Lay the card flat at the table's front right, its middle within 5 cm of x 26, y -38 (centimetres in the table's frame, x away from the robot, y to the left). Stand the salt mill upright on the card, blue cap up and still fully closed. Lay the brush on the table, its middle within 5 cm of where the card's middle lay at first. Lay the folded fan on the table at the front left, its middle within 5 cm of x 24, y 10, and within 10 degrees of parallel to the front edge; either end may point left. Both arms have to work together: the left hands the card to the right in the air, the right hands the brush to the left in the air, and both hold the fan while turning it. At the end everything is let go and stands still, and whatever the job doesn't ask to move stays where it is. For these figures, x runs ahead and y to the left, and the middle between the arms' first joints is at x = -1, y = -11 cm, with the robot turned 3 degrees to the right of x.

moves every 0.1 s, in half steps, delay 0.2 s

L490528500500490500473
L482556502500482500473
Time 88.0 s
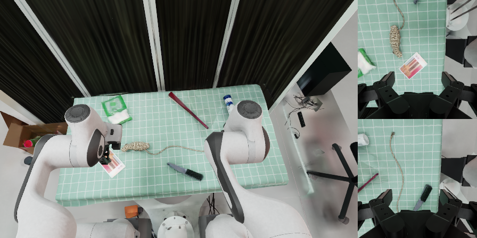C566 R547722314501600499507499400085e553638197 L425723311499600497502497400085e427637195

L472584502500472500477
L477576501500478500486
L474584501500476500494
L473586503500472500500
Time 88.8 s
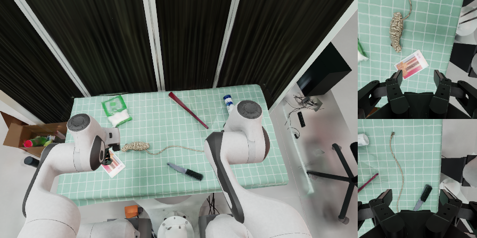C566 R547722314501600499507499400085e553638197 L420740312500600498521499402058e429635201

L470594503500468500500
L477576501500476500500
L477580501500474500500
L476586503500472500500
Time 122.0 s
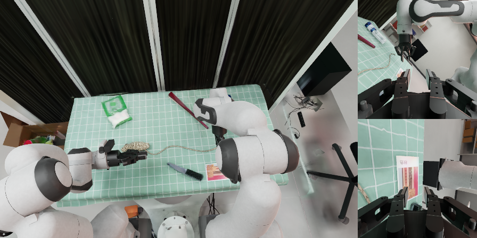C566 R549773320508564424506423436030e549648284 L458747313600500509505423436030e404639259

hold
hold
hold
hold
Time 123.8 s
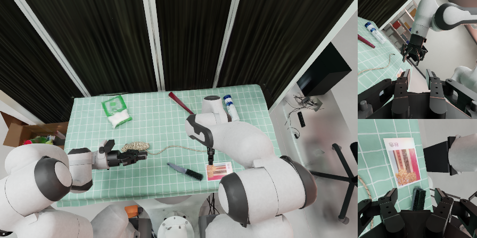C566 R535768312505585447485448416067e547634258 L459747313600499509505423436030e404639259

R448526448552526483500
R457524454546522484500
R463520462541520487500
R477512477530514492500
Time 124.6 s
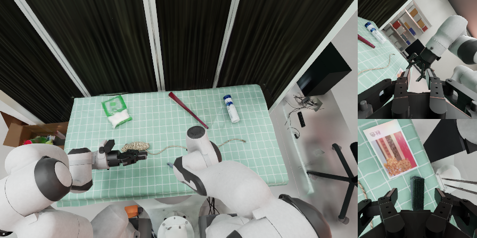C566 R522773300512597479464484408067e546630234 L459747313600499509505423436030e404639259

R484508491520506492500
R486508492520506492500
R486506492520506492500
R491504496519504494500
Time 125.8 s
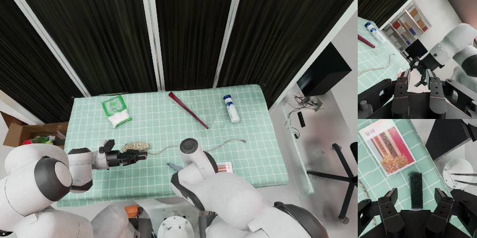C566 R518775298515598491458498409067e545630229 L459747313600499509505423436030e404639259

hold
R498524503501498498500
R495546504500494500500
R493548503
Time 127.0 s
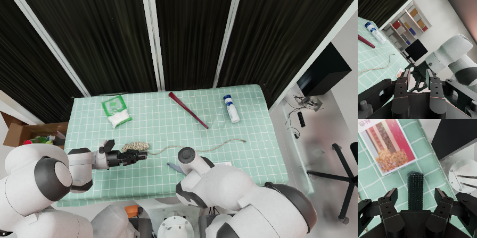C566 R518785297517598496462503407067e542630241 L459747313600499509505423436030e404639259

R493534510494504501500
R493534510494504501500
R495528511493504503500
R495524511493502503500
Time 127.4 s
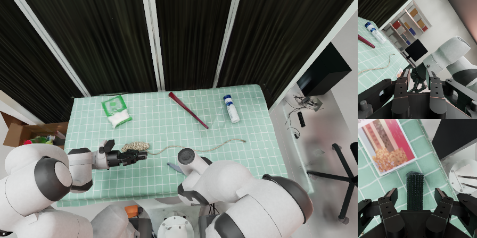C566 R518788297517598496462503407067e541631246 L459747313600499509505423436030e404639259

R496518512493502503500
R496514512
R496512512
R498512513
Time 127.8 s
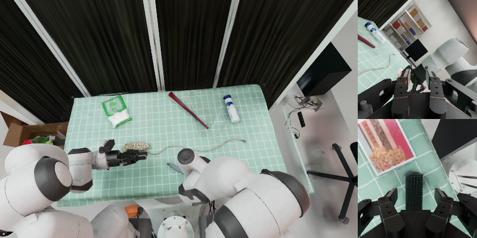C566 R518790297517598496462502407067e541632249 L458747313600499509505423436030e404639259

R497512510
R498510506
R499506502
R500502500
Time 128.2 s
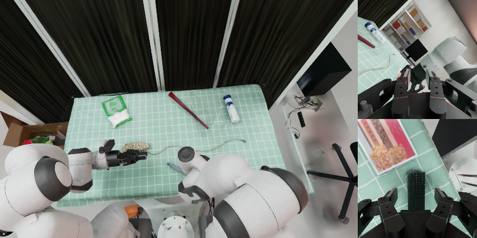C566 R517791298516598494461501408067e541632251 L458747313600499509505423436030e404639259

hold
R503496500
R504496501
R504496501
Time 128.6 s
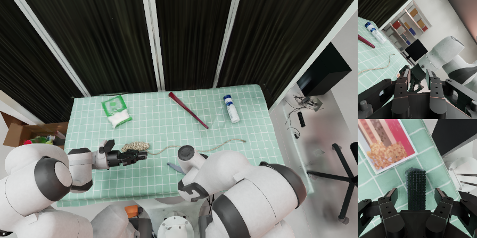C566 R517792298516598493461500408067e541633254 L458747313600499509505423436030e404639259

R504496501
R503496500
R503496500
R503496500
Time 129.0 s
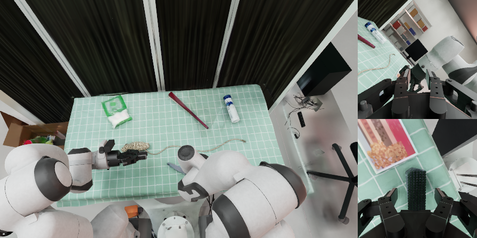C566 R517792298516598493461499408067e541633254 L458747313600499509505423436030e404639259

R503496500
R503496500
R503496500
R504498498
R504498498
R503500495
R503500495
R502500497
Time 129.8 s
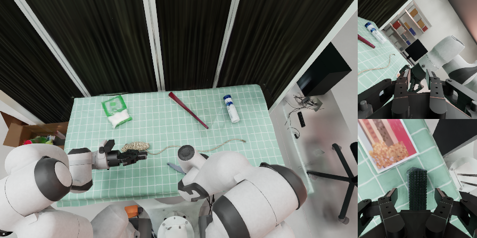C566 R517792299516599493461500408067e541633253 L458747313600499509505423436030e404639259

hold
hold
hold
R500500500500500500460 L500500500500500500529
R500500500500500500460 L500500500500500500529
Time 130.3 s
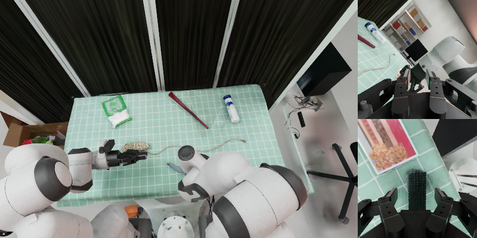C566 R517792298516598493461500408067e541633253 L458747313600499509505423436030e404639259

R500500500500500500460 L500500500500500500526
R500500500500500500460 L500500500500500500517
R500500500500500500460 L500500500500500500509
R498500499500500500465
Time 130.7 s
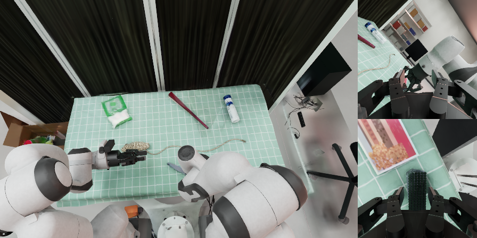C566 R517792298516598493461500408040e541633253 L458747313600499509505423436055e404639259

R498502499500500500466
R498502499500500500466
hold
hold
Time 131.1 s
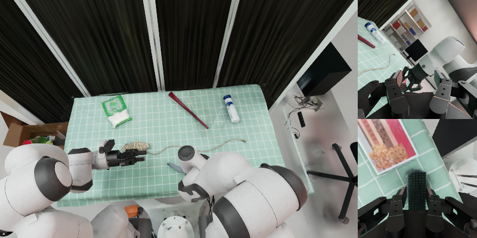C566 R517791298516598493462500408034e541632252 L458747313600499509505423436059e404639259

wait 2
R497476500 L503500517509504511500
R497450500 L505502531520510524500
R497426500 L509504546527514534500
R497410505 L513504554530520544500
R493406510 L518504554532522548500
R491408513504494501490 L517504552534522549500
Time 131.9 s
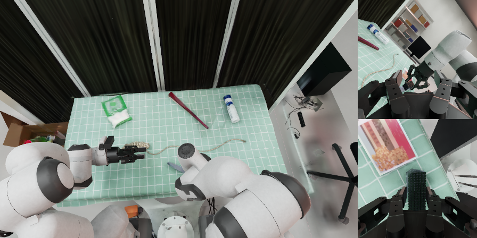C566 R517787298517598491461499408034e541631246 L458748317600506507509429430059e406638258

R485418528503492502490 L514506549534522549500
R478428541502488504490 L509508546534522549500
R469442561498484506490 L507508545534522549500
R462454574497482505490 L505508545533522546500
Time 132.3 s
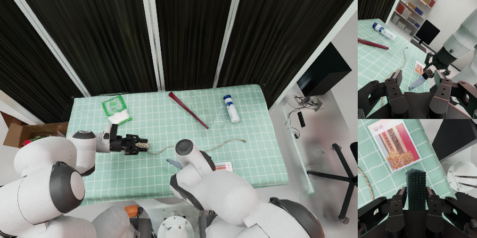C566 R517775301519598495464502407034e543630231 L460748326596526501516444419059e414635256

R467470560495486504490 L503506530524518535500
R467482567495484504490 L503506530523516533500
R465490576493480503490 L502510531524516535500
R470494572493482503490 L502510528521514532500
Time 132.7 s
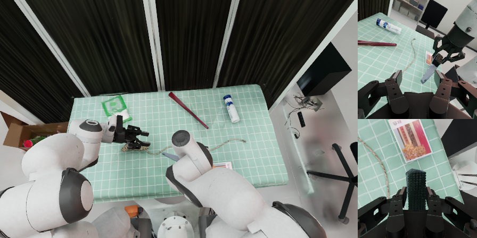C566 R513767310518598498471503404034e544630230 L461748333590544499518460410059e420633253

R468494583492482501490 L504506532523516533500
R466494589493480500490 L503506537525518537500
R469496581493482500490 L504504532523516533500
R466496586494480501490 L504504535524516535500
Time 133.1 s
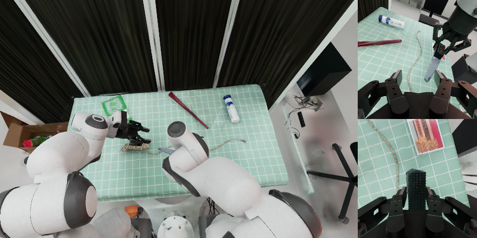C566 R509764319518598500480503402034e543630237 L462749338583556499518472406059e423633251

R465496590493480503490 L505504538526516536500
R469498581493482503490 L503504534522514531500
R467498587494480501490 L507506532521514530500
R465496590493478500490 L511512530519512528500
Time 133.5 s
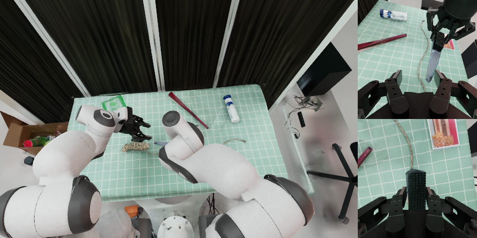C566 R504762330518598501490503401034e542631245 L462750343574567501515485402059e425632250

R468498583493482500490 L510514527517512524500
R466500582494482501490 L517518522513510519500
R470502577494484501490 L519522518510508514500
R474502570494484501490 L518526516509506511500
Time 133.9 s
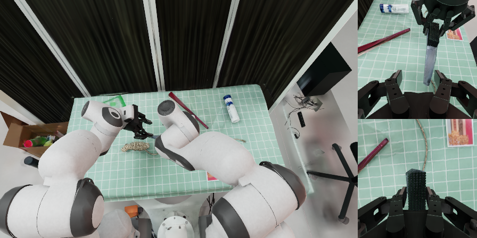C566 R500759341518598503500503400034e541633253 L464751347566575504512495401059e427632250

R477504563494486501490 L518528513506506509500
R484506547494490501490 L513524512505506506500
R490510532494494501490 L515526510504504505500
R493510520494496501490 L515526510504504505500
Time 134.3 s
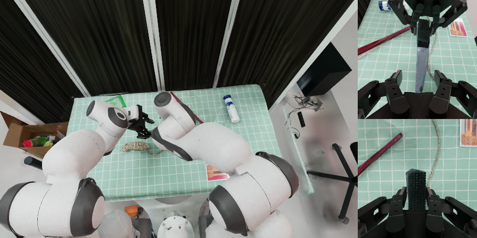C566 R497758349518598504507502400034e540635260 L466753348563577505510498401059e427633251

R495510514 L517524510504504505500
R496510512 L520524510502504504500
R497508510 L519522511
R499508509 L519522511
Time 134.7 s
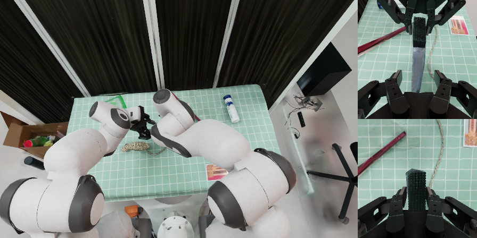C566 R496758351518598503508501400034e539636262 L468756348563578505510498401059e426633253

R499504504 L518522513
L515516513
L512510514
R500496497 L510506514
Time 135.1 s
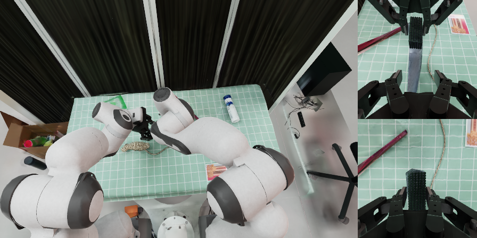C566 R496759353518598502509500400034e539637264 L469759348563578504510498400059e426634255

R500498497 L510504514505502503500
R500498497 L509504511
R500498497 L505504506
R500498497
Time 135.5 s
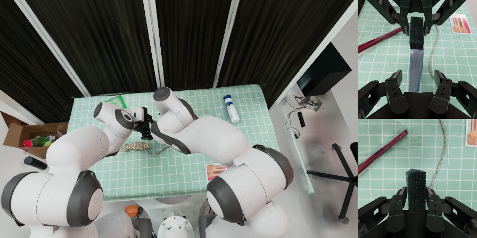C566 R496759353518598501509500400034e539637264 L470760349562578505510499400059e425634256

R500498497
R500498497
R500498497
R500498497
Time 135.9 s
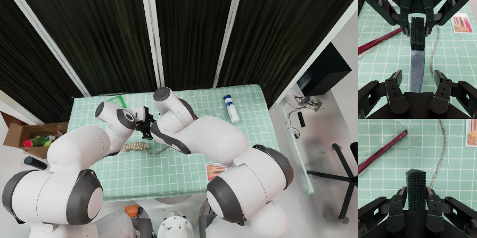C566 R496759353518598501509500400034e539637264 L471760350562579505509500400059e425635257

R500498497
R500498497
R500498497
R500498497
R500498497
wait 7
L501498498500500500460
L501498498500500500460
L501498498500500500460
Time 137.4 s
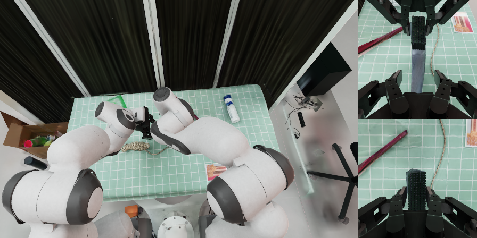C566 R496759353518598502509500400034e539637264 L471760350562579505509500400058e425635257

L501498498500500500460
L501498498500500500462
L501498498500500500471
L501498498500500500476
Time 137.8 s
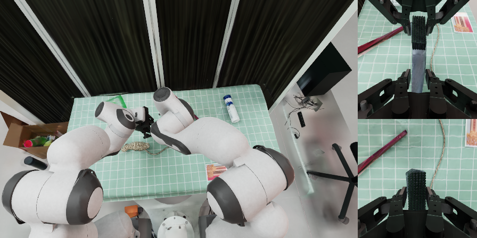C566 R496759352518598501509500400034e539637264 L471760350562579506509500400027e425635257

L501498498500500500476
L501498498500500500476
L501500498
L500498497
L500500497
L500500497
L500500497
L500500497
L500500497
hold
R499500502500500500518
R499500502500500500518
R499500502500500500518
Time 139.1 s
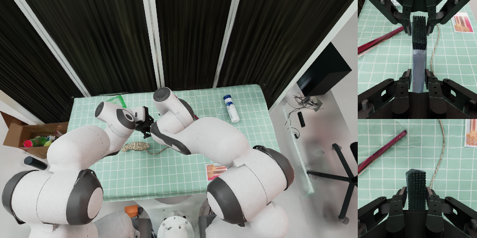C566 R496759352518598501509500400034e539636264 L471760350561579506509500400024e425634257

R499500502500500500511
hold
L503498502
L503498502
